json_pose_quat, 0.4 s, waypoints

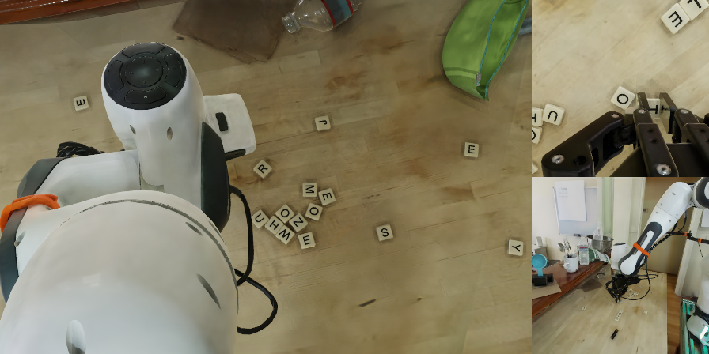R 464 36 26, -1 1 -100, 60 80 0, 17. Camera 219 -35 893, 28 -4 -96, -13 -99 0
{"arm": {"position": [0.464, 0.036, 0.026], "rotation": [0.008, -0.319, -0.948, -0.001], "gripper": 0.017}}

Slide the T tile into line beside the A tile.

{"arm": {"position": [0.424, 0.136, 0.035], "rotation": [0.000, -0.504, -0.864, 0.001], "gripper": 0.000}}
